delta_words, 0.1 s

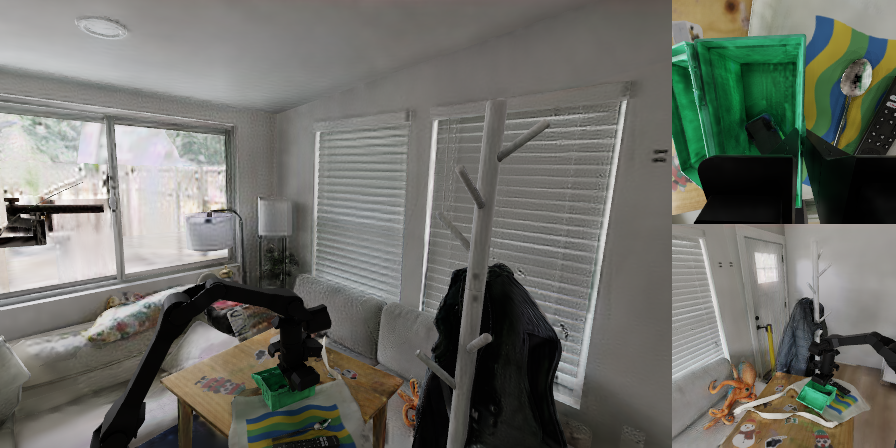R -95 562 809, 4 100 9, 57 5 -82, 1. Camera 653, 1 15 99, 100 -4 0

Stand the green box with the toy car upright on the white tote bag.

R right 5 down 6 near 37 cw 3 close 1
